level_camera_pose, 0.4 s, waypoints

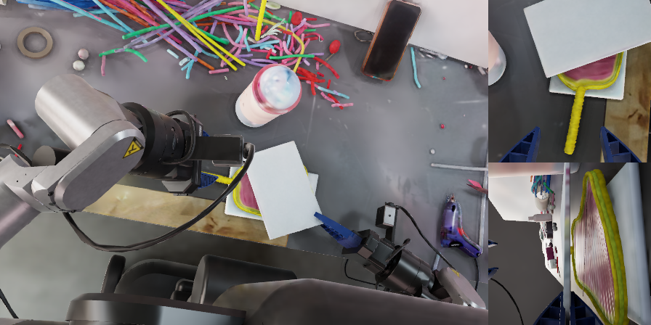R 352 783 19, -80 17 57, 14 98 -10, 3. L 110 682 111, 61 79 0, 0 0 -100, 44. Camera 844, 24 96 16, 97 -24 0
R588696255420517557514598490003 L527670278561579500500500400044

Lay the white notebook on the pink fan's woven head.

R586698256419516556514599491000 L528670278561579500500500400044
